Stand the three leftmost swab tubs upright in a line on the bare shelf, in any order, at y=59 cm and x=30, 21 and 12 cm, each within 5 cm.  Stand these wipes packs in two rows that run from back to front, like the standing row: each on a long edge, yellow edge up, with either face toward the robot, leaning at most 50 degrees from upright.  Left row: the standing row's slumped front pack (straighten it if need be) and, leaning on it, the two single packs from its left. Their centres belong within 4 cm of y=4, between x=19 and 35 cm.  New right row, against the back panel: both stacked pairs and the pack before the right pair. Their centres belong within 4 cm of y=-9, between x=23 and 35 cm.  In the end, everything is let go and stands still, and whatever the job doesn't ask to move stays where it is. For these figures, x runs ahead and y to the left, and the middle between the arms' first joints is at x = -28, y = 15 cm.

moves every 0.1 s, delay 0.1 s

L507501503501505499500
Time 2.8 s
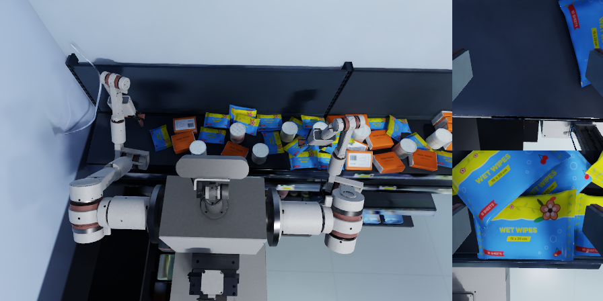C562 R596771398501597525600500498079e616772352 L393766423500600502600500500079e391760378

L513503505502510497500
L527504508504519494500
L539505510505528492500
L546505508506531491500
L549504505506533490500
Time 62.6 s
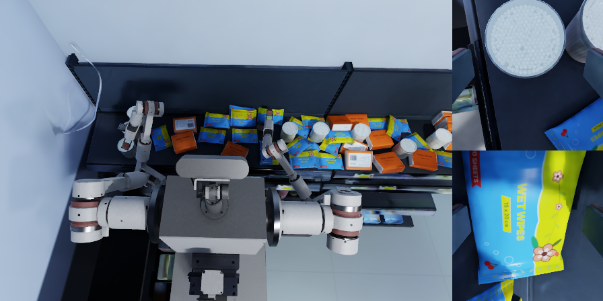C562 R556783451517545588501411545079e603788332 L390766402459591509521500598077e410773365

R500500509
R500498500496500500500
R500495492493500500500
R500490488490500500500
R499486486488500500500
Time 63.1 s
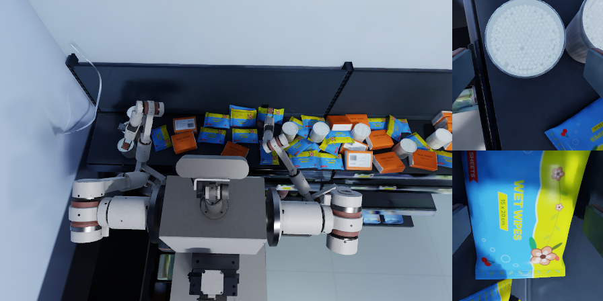C562 R557783451518552584501415553079e601786337 L390766402459591509521500598077e410773365

R498484489490500501500
R499487492492500501500
R499492497497500500500
R499497500
hold
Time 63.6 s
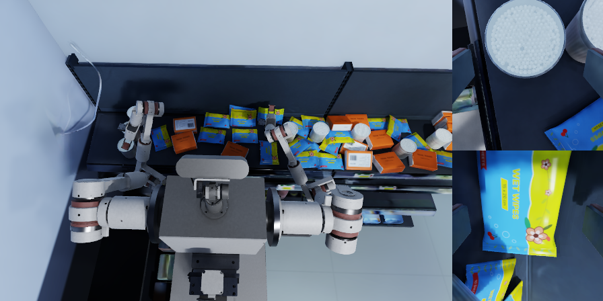C562 R557778446517564575502424565079e595782346 L390766402459591509521500598077e410773365

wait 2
R495501493496499501500
R489502486492499502500
R477502473484499503500
R467504462477499504500
R456503465472498505500
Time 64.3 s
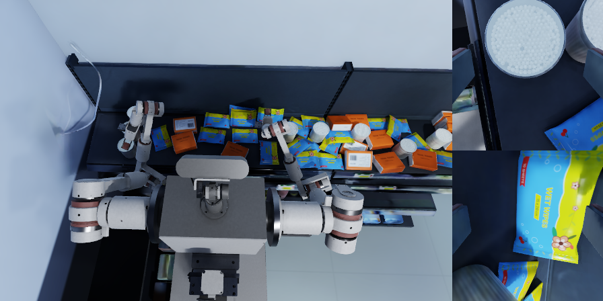C562 R549779436514577562503437578079e586779351 L390766402459591509521500598077e410773365

R450505469467497506500
R450505482468498507500
R453505493469498506500
R467503499478498504500e478466526
R479501500487499502500e492477518
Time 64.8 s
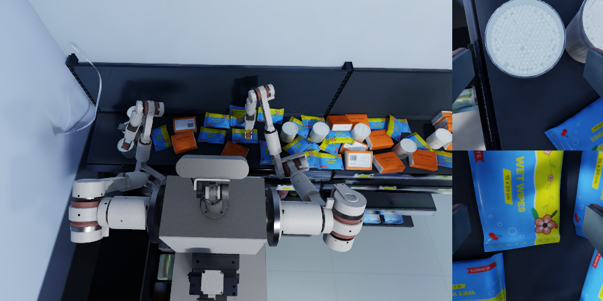C562 R525783426502600509504491600079e562763367 L390766402459591509521500598077e410773365

R492500501494500501500
R498499501
hold
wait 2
R498507499500499499500
R497514498500498499500
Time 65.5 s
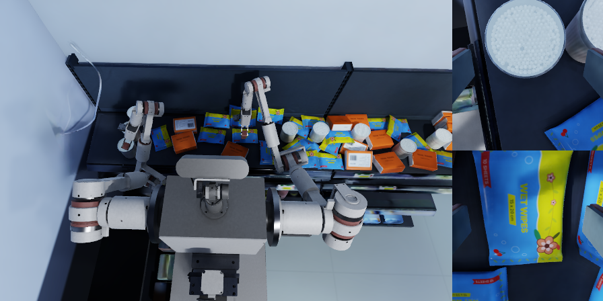C562 R522784426500600500504500600079e560758371 L390766402459591509521500598077e410773365

R498519498
R499522498499498500500
R500518498
R500513499e508505499
R500511500e509504500
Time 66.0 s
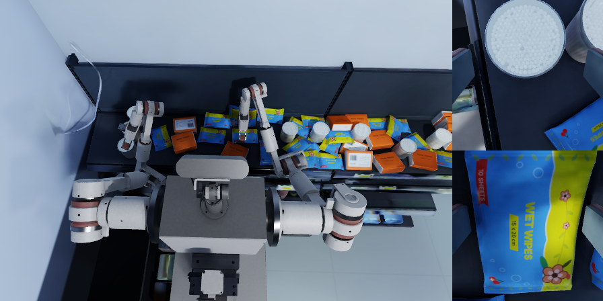C562 R520793425500600499500501600079e560762368 L390766402459591509521500598077e410773365

R501510501
R500504500500500500485
R500499499500500500485
R500499500500500500489
R500500500500500500492
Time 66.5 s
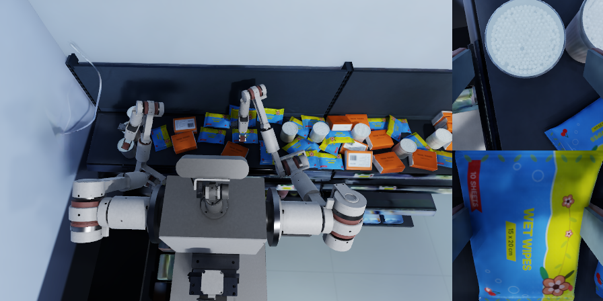C562 R520795425500600500500500600073e562763367 L390766402459591509521500598077e410773365

R500493500500500500492
R500488500500500500492
R500485501
R500485501e504491510
R500491501e505494507
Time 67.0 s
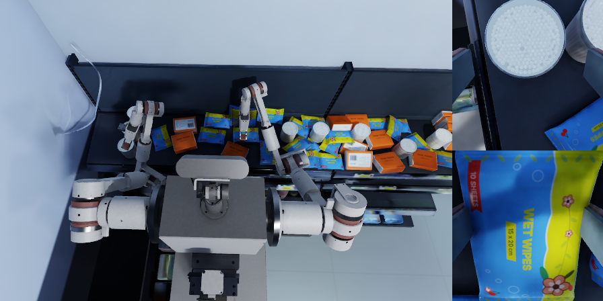C562 R520791425500600499500501600073e563761369 L390766402459591509521500598077e410773365

R500498501
hold
hold
R506493504505500500490
R511485509510501500490
R523472518519501500490
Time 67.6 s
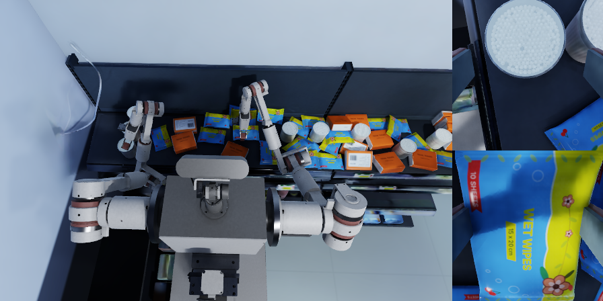C562 R521787426500600505500495600072e566761370 L390766402459591509521500598077e410773365

R532461526526500500490
R540462531532501500490
R544465534536501500490
R547478533536501500490
R548489533536501500490
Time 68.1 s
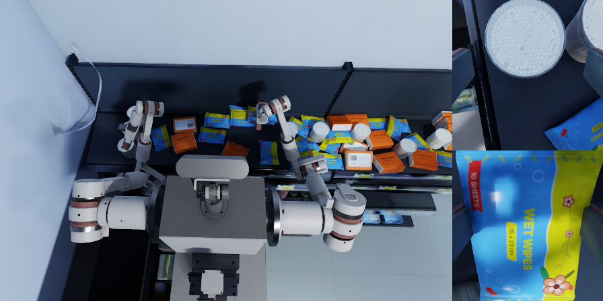C562 R541768442501581559502441581072e585769364 L390766402459591509521500598077e410773365

R536514519525501499490
R523537507514501499490
R510540498505500499490
R502538491
R497527495500500500514
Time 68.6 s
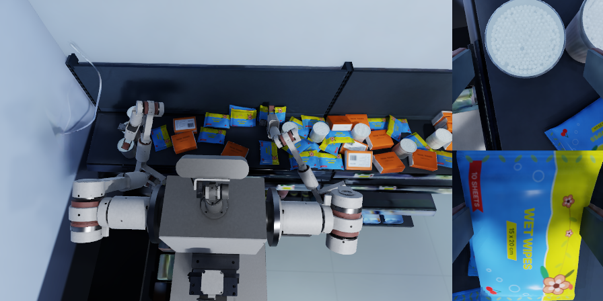C562 R554779449503556583501417556072e608783339 L390766402459591509521500598077e410773365

R497522497500500500507
R499514499
R500509501
R500505501
R500502500
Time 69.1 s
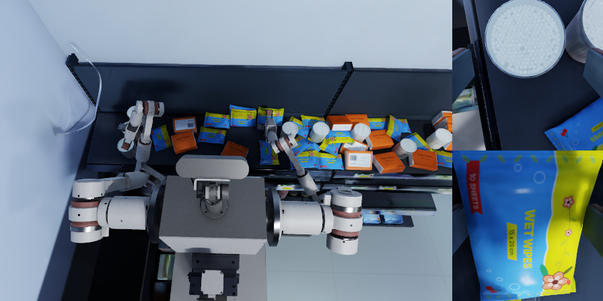C562 R552785449502555584501416555079e609786334 L390766402459591509521500598077e410773365

hold
R500502500
R500502500
R501502500
R501502500
R500502499
R500502499
R500502500
R500502500
R501502500
R501502499
R500502499
R495499499502500500500
R490496498506500500500
R485498497504500500500
